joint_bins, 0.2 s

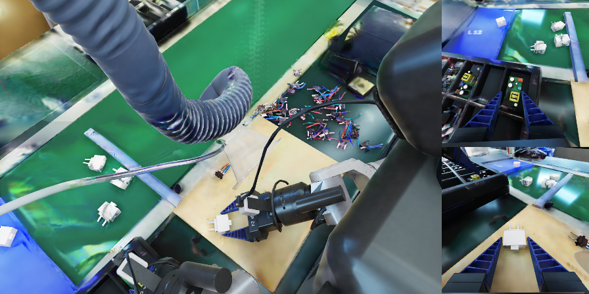R joints -6 -26 57 -114 12 36 -64, 285 71 23, 59 63 -51, 73 -68 1, 56. L joints 16 22 -9 -142 -9 76 58, 327 308 88, 68 23 -69, 25 -97 -8, 46. Camera 117 275 844, 34 -39 -86, -75 -66 0

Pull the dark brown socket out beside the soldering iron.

128 128 128 128 128 128 128 140 128 128 128 128 128 128 128 112
